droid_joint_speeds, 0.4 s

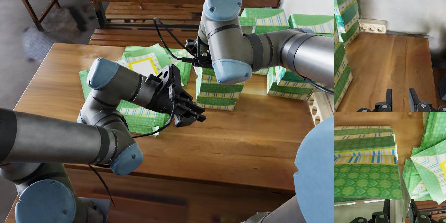R joints 105 -90 119 -147 -95 199, 508 -49 230, 46 5 -89, 6 99 9, 27. L joints 38 -94 148 -193 -115 17, 292 -39 202, 8 -81 -58, -99 -13 5, 25. Camera -104 4 768, 58 8 -81, 9 -100 -3

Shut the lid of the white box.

[0.03, -0.32, -0.10, 0.42, -0.03, 0.02, 0.70, 0.76, -0.21, -0.01, 0.51, -0.45, -0.06, 0.71]
